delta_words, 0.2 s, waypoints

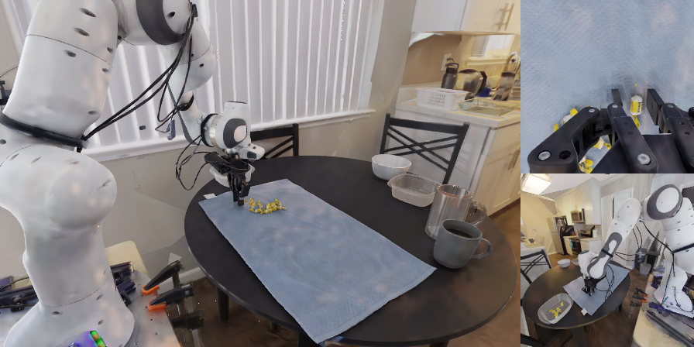R -77 499 891, -1 100 -3, -51 2 86, 31. Camera 528, 0 40 91, 100 0 0

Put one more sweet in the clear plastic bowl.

R right 4 down 11 away 8 tipaway 2 cw 1 tipright 1 open 1
